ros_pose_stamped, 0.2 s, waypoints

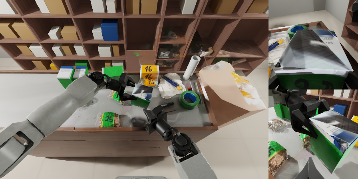R 425 11 147, 77 58 -26, 60 -80 -1, 0. L 536 50 138, -20 -94 -27, -97 22 -7, 73. Base. Camera 158 60 719, 56 0 -83, 0 -100 0
right_pose: {position: {x: 0.4248, y: 0.0108, z: 0.1475}, orientation: {x: -0.753, y: -0.249, z: -0.577, w: 0.196}}
right_gripper: {position: 0.0000}
left_pose: {position: {x: 0.5362, y: 0.0503, z: 0.1378}, orientation: {x: 0.480, y: -0.635, z: 0.397, w: 0.456}}
left_gripper: {position: 0.0728}
base: {forward: 0.0000, left: 0.0000, turn_left: 0.000}

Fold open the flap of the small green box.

right_pose: {position: {x: 0.4405, y: 0.0247, z: 0.1431}, orientation: {x: -0.753, y: -0.251, z: -0.576, w: 0.196}}
left_pose: {position: {x: 0.5282, y: 0.0496, z: 0.1077}, orientation: {x: 0.500, y: -0.584, z: 0.408, w: 0.492}}
left_gripper: {position: 0.0683}
base: {forward: -0.0004, left: 0.0000, turn_left: 0.000}
